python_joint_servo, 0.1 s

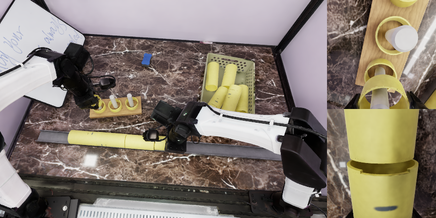R joints 62 118 84 -49 -4 -26, 205 -43 39, 0 16 -99, 100 -10 -1, 52. L joints -19 112 87 -59 8 48, 367 254 82, 5 -16 -99, -92 -39 2, 51. Camera 0 5 724, 45 -3 -89, -2 -100 2
right.servo_j([1.091, 2.051, 1.459, -0.850, -0.071, -0.458])
right.gripper.move(0.052)
left.servo_j([-0.326, 1.961, 1.521, -1.024, 0.132, 0.841])
left.gripper.move(0.051)

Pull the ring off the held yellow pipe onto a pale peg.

right.servo_j([1.129, 2.148, 1.604, -0.871, -0.066, -0.417])
right.gripper.move(0.012)
left.servo_j([-0.327, 1.991, 1.464, -0.923, 0.133, 0.838])
left.gripper.move(0.011)
